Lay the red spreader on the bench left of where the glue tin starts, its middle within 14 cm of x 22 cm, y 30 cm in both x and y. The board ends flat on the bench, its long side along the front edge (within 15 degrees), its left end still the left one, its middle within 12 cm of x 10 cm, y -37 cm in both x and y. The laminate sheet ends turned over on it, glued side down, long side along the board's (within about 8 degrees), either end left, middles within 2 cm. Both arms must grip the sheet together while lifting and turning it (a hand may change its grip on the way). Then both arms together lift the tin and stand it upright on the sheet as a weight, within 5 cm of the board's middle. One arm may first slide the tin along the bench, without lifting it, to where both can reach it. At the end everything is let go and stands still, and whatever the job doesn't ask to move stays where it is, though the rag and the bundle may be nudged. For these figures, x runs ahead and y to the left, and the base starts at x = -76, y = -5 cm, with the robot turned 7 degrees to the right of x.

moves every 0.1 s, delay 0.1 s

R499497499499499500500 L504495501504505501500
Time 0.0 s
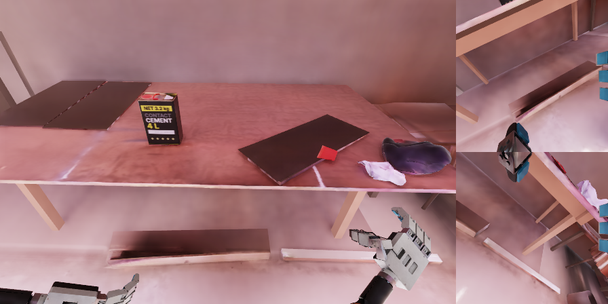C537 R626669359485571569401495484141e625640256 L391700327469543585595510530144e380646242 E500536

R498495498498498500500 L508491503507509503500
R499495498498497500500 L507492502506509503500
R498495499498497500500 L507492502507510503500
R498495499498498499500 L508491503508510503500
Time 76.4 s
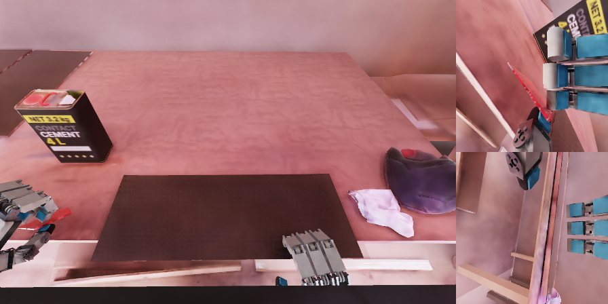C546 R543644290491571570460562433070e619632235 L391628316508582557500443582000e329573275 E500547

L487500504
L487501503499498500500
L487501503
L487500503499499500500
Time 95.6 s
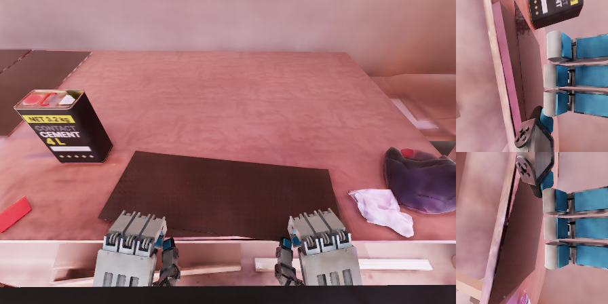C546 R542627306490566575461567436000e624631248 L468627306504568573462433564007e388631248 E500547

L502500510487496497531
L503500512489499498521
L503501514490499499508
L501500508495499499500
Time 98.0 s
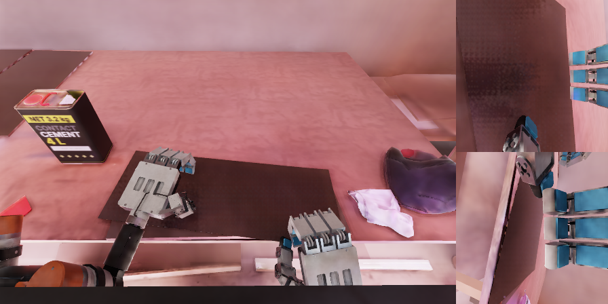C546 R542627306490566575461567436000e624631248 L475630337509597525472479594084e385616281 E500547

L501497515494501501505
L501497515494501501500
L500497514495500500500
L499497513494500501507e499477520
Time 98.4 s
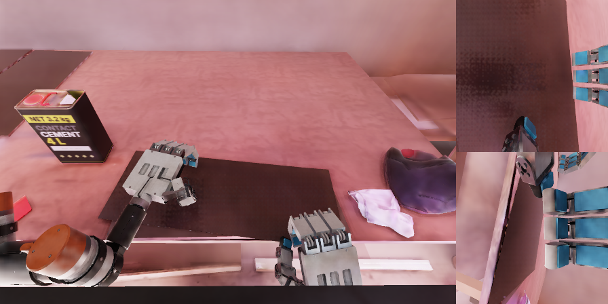C546 R542627306490566575461567436000e624631248 L475629343508598516474486596089e384609289 E500547

L498497514492499501507e500472524
L498495515493499501500
L499496514493499502500
L497496514492498502500
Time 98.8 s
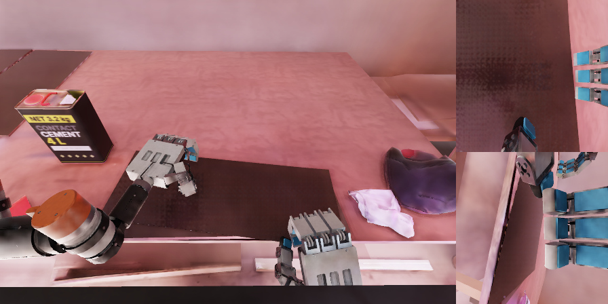C546 R542627306490566575461567436000e624631248 L475628348506600504473497596094e384600297 E500547

L496494514491498502500e502473517
L496494513491497502500e503472516
L497495511495498501500
L498496510494498501507
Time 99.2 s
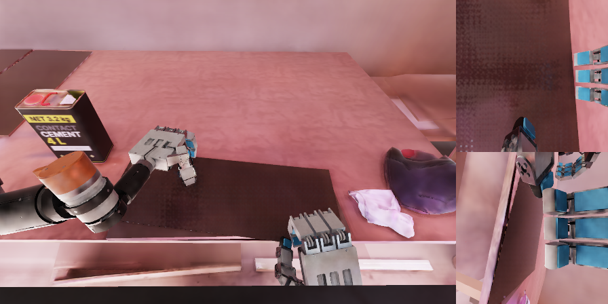C546 R542627306490566575461567436000e624631248 L473627354503600491470509595095e386591302 E500547

L496496512491497502507
L497494513490497502500
L497496510493498502500
L498496510494498501500
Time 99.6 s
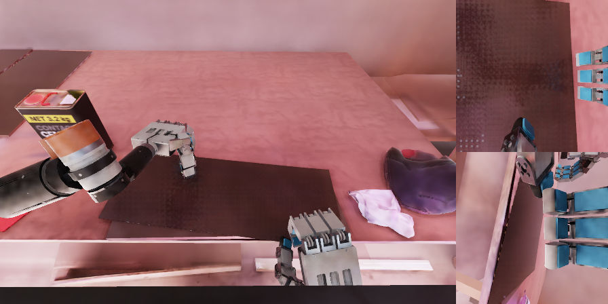C546 R542627306490566575461567436000e624631248 L472626358500598478466520592100e388585305 E500547

L497497512491497502500e510500501
L497495513491497502500e513503500
L499497508493497500500
L499501505497499500500
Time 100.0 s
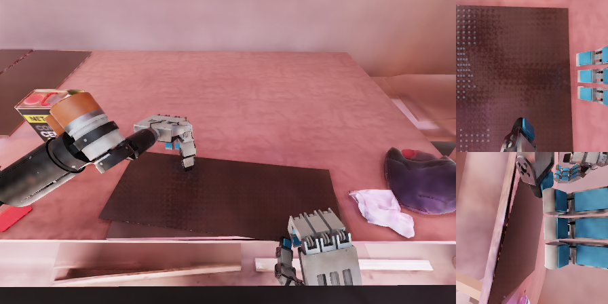C546 R542627306490566575461567436000e624631248 L470624363498594467462530587101e391585306 E500547

L499504505498500500500
L500508504e506514495
L500511504e506518493
L501514501
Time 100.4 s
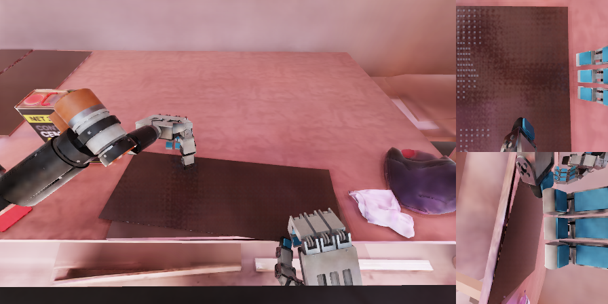C546 R542627306490566575461567436000e624631248 L470627365498593464461532586101e393587305 E500547

L500514499
L500514498
L500512499
L500506495
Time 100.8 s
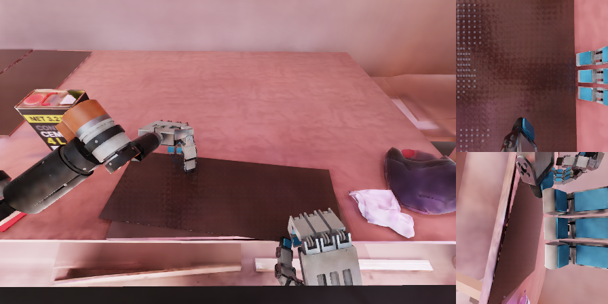C546 R542627306490566575461567436000e624631248 L470632365498593464461533586101e393591303 E500547

L500502491e501508496
L500501491e501508496
L500500490
L500500488
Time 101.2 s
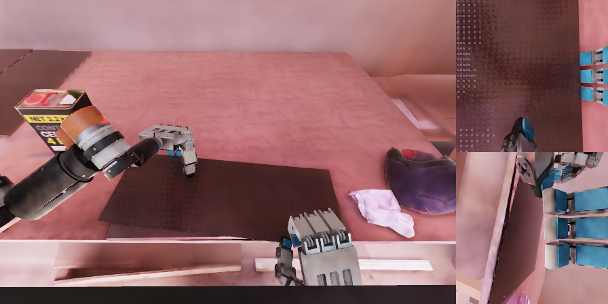C546 R542627306490566575461567436000e624631248 L470633362498593464461533586101e393593302 E500547

L500500487
L500500487
L500501487
L501501487
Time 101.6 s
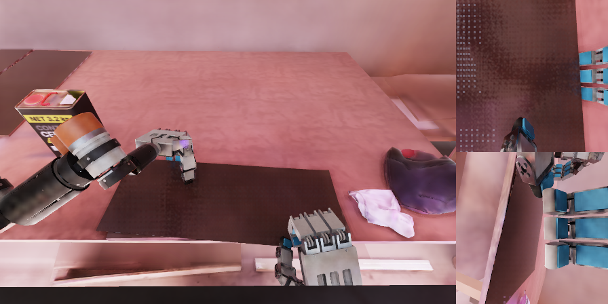C546 R542627306490566575461567436000e624631248 L470633356498593464461533586102e392595301 E500547

L501500488
L500500490
L500500491e498494503
L500500491e498492504
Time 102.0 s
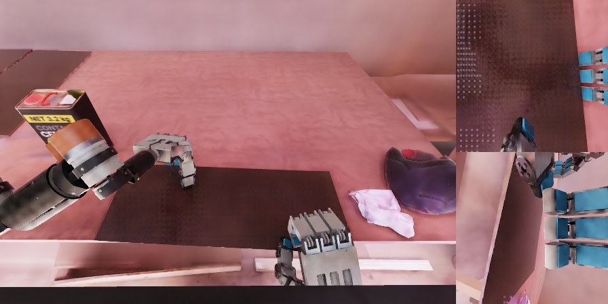C546 R542627306490566575461567436000e624631248 L470633351499593464461533586102e392595300 E500547

L500500493
L500500494
L500500494
L500500494
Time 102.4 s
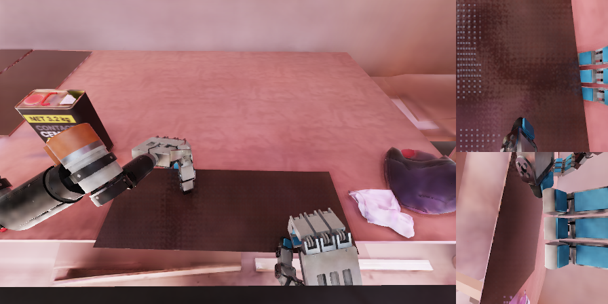C546 R542627306490566575461567436000e624631248 L470633348498593464461533586102e391594301 E500547

L500500495e499493504
L501500495e499492504
L500500496
L500500497
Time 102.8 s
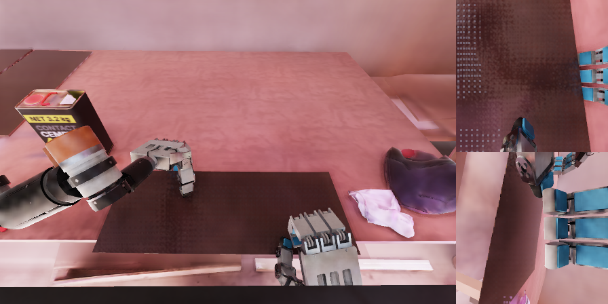C546 R542627306490566575461567436000e624631248 L470633346498593464461533586102e390592302 E500547

L500500497
L500500497
L500500497
L500500497e500494503
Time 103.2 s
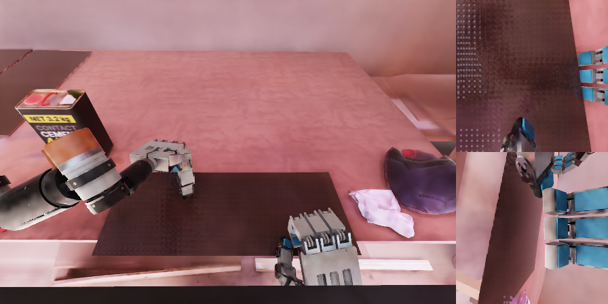C546 R542627306490566575461567436000e624631248 L470633344498593464461533586102e390592302 E500547

L500500498e500493504
L500500499
L500500498
L500500498
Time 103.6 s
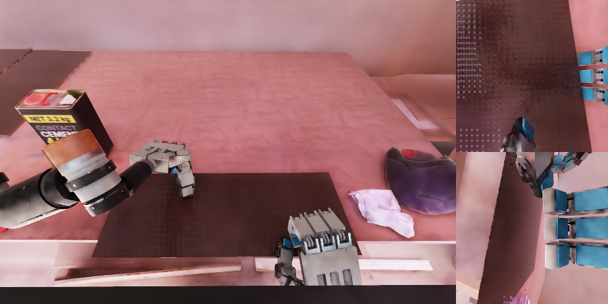C546 R542627306490566575461567436000e624631248 L470633343498593464461533586102e390591303 E500547

L500500498
L500500497
L500500497
L501500498
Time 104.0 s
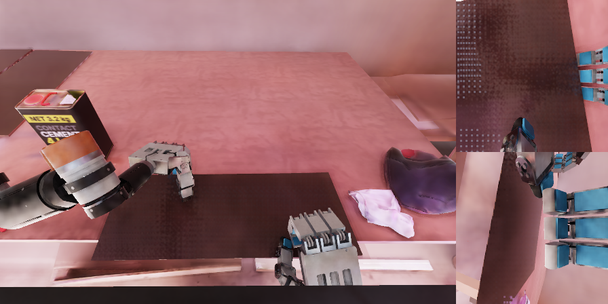C546 R542627306490566575461567436000e624631248 L470633342498593464461533586102e390591303 E500547

L501500498
Le500494503
Le500494503
hold
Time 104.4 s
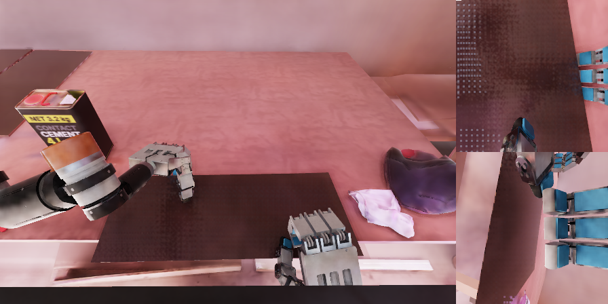C546 R542627306490566575461567436000e624631248 L470633342498593464461533586103e390590303 E500547

hold
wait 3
R500500499501500500514 L500494501
R500501498501500500507 L500489502
R500501498 L500487502
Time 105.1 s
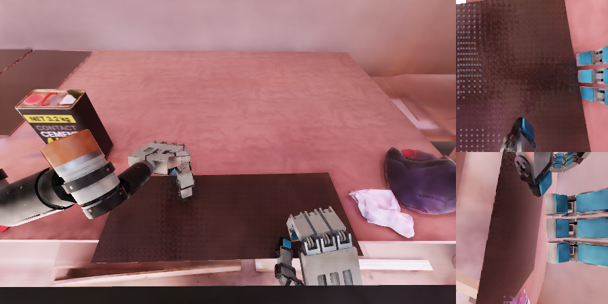C546 R542627306490565575461567437006e624631248 L470632342498593464461533586103e390589304 E500547

R500500498 L500488502
R500500497500500500506 L502488503502500500500
R500501497500500500505 L503487502503501499500
R500501498 L502491501
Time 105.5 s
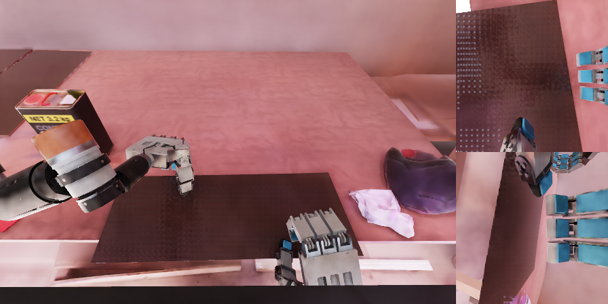C546 R542627305490565575461567437004e624631247 L471626343498594465462531587103e391586305 E500547

R500501498 L502496501503501500500
R500501497 L504497500505501499500
R500501496499500500506 L506500499507502498500
R500501496499500500506 L508504498509504498500
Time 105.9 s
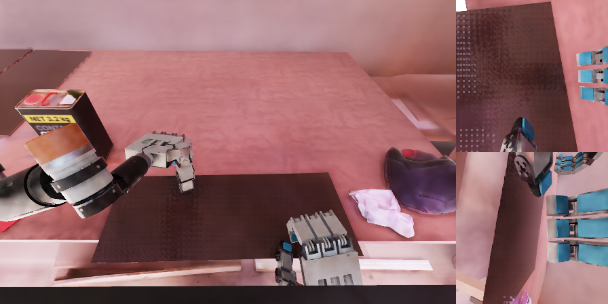C546 R542627304490566575461566436008e624631247 L473624343500596473464525590103e391587304 E500547

R501501495500499500509 L510506496511505497494
R501501494500499500508 L511507496513504497494
R500501496 L508506497510503498500
R500501495500500500507 L509506495510504498496
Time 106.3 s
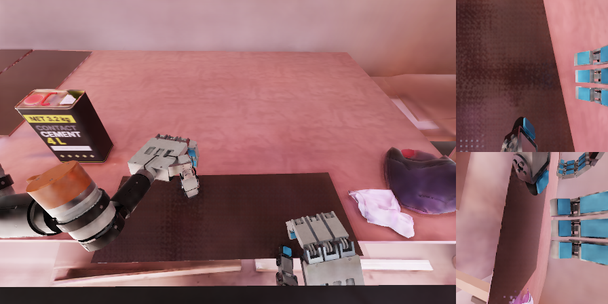C546 R542628302490566574461566436017e624631246 L477626342503599489470511595095e390591302 E500547

R500501494500500500507 L511506495513505497500
R500501496 L508506495509504498500e501500500
R500501496500500500508 L505506492508502499500e505498501
R500501494500500500508 L505503490512501498500
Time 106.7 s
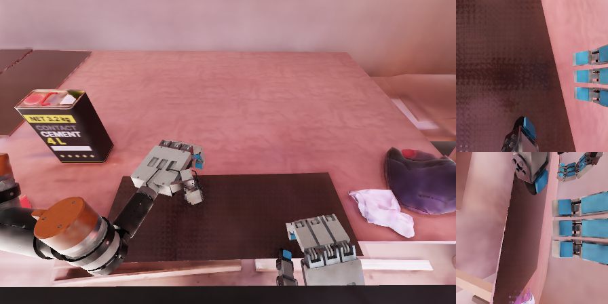C546 R542628300490566574461566436026e624631244 L481628340507600507475495597091e391596300 E500547

R500501495 L504505489509501498500
R501501496500500500508 L502504488506501500493
R501501496500500500508 L501502487506500500493e510503498
R500501496 L501502486507499499500e511504497
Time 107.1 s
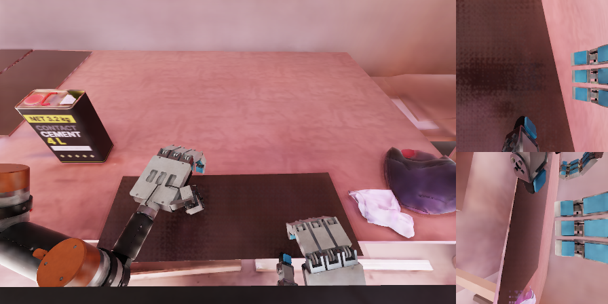C546 R543628298490567574461566435033e624632244 L481629336509598518476484596084e393599297 E500547

R500501497 L501502488507500499500
R500501497500500500508 L500503487505500499500
R500501497500500500508 L498501486504498500500
R500501497 L498501486504498500500
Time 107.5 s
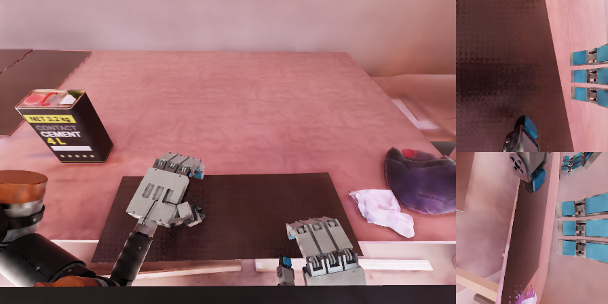C546 R543629297490567574461566435040e624632243 L481629330510596528474476593083e397603295 E500547

R500500497 L499501486504498499500
R500500497 L498501486504498499500
R500501498 L499501490
R500501498500500500507 L499501490502499500494
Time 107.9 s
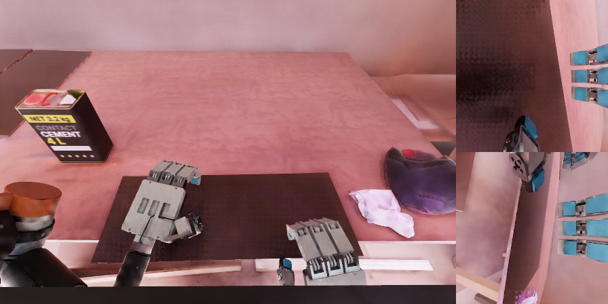C546 R543629296490567574461566435041e624632242 L480629325510594534471470591083e400607291 E500547

R500500498500500500507 L497500488503498500494
R500500498 L497501487503498500500
R500501498 L497501487503498500500
R500501497 L497500486503498500500e501515483
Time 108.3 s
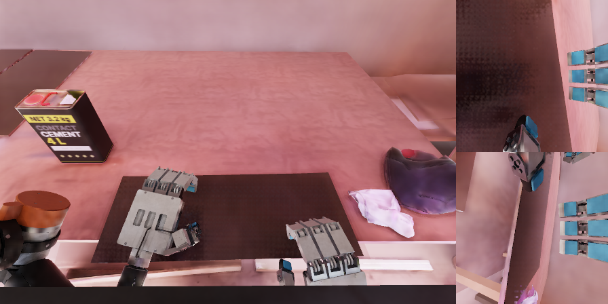C546 R543629295490567574461566435046e624632242 L479629320509592538468466588076e402611288 E500547

R500500497 L496500486503498500500e499517481
R500500498 L495502486502497500500
R500500498500500500508 L496501487502497500500
R500500498500500500508 L497500487502498500500
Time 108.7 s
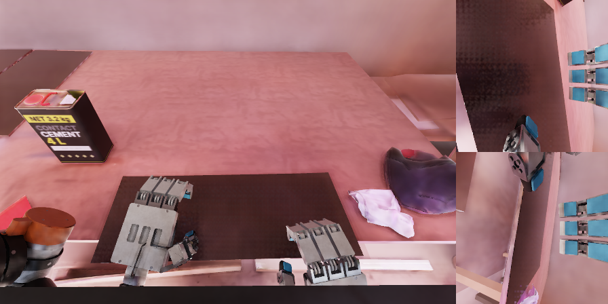C546 R543629294490567574461566435048e624632241 L477629314507590543464462585076e403616281 E500547

R500501498 L497500487502498500500e499514480
R500501498 L496500486502497499500e497516477
R500500498 L495502486502497500500
R500500498 L497500487502498500500
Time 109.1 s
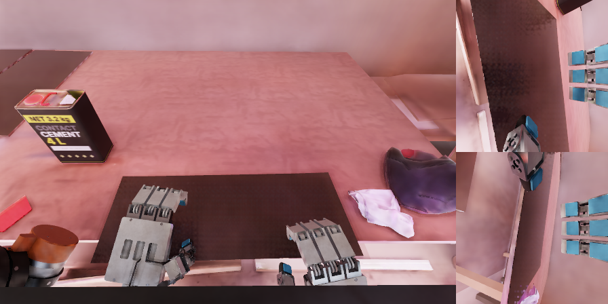C546 R543630294490567574461565435052e624632241 L475629308505588547461459582077e403621273 E500547

R500501498 L496500487502497500500
R501501498 L496500487502497500500e496512477
R500500497499500500505 L497500487502498499496e493513475
R500501497499500500505 L495503487502498500500
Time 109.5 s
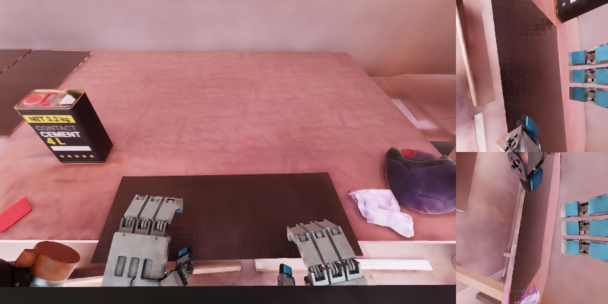C546 R543630293490567573461565435053e624632240 L474628303504586550457456579076e404625266 E500547

R500502498 L496502487503498500500
L497501489
R500502498500500500505 L497502489502499501500e494508478
R500503498 L496503488504498501500e493509473
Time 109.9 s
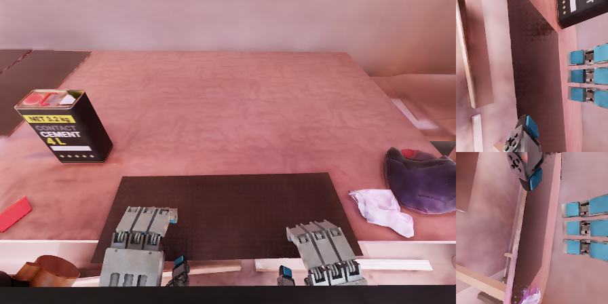C546 R543630292490568573461565434057e624632240 L472629298502584554455453576073e404628260 E500547

R500504498 L494506488503498500500
R500506498 L496506489503499500500
R500507498 L497507489504500501500
R500505498 L497506491503500501500e494504483
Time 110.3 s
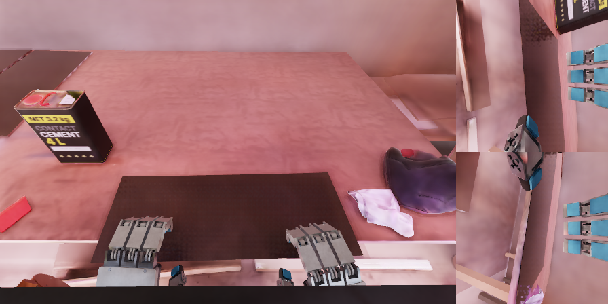C546 R543632291490568573461565434059e623632239 L470631293501581559454448572073e402630252 E500547

R500506498499500500506 L498507494503501501500e492504483
R500508498499500500506 L497510495503501501500
R500507499 L497509495504501501500
R500504499 L499505497
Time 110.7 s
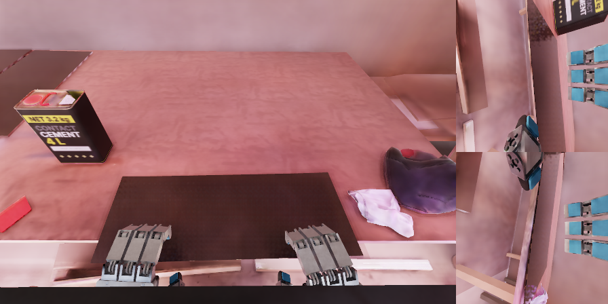C546 R543636291490568572461564434063e622632238 L469635290501577564456443569073e400631246 E500547

R500505499 L500505498502501501500
R500506499 L499507498e495502490
R500506499499500500500 L499507498502501501500e494502489
R500505499 L498507499502501501500
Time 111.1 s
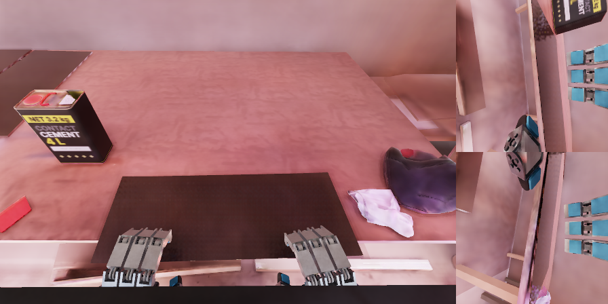C546 R543638291490569572461564433063e622632238 L469637289501576566457441569073e399632244 E500547

R500504499500500500506 L499505500502501501500
R500504499500500500506 L500505500502501501500
R500504500 L500504500501502500500
R500504500 L500504500501502500500e495501494
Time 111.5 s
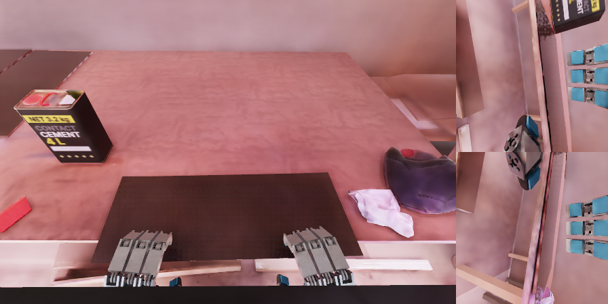C546 R543640290490569571461563433067e621632237 L469639289502574568459439568073e398632243 E500547

R500503499 L500504500e496501492
R500503499 L498504500501500501500
R500503499 L499503500
R500502499 L500503500501501501500
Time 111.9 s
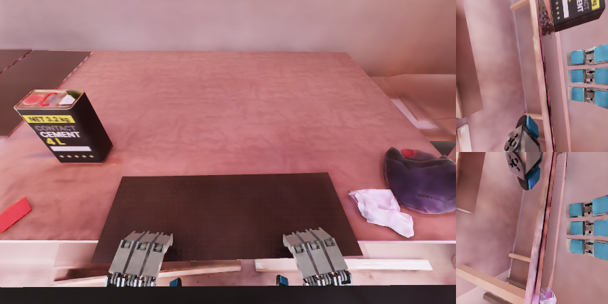C546 R543641290490569571461563433068e620632237 L468641289503573569460438567073e397632242 E500547

R500502500 L500502500
R500502500 L500502500
R500502499 L500502500501501500500e498500493
R500502499499500500500 L500502500e498500493
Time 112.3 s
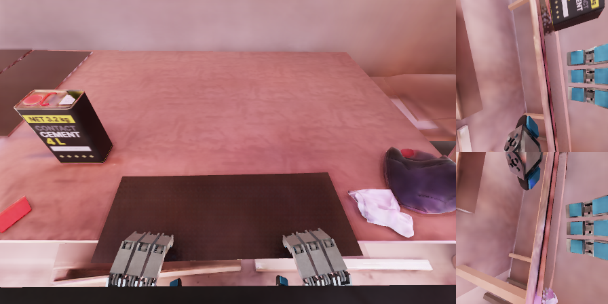C546 R543642290490569571461563433068e620632237 L469641289503572570462437567073e397632242 E500547

R500502500 L499504500
R501502500 L500503500501500501500
R500502500 L500502500
R500502499 L500502500501501500500
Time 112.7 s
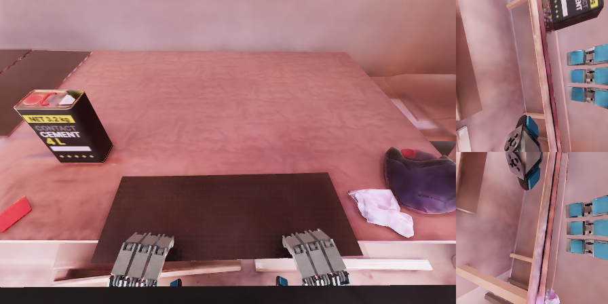C546 R543643290490570571461563432068e620632236 L469643289503571570462435567073e396632240 E500547

L500502500
R500501500 L500502500
hold
Le497500495
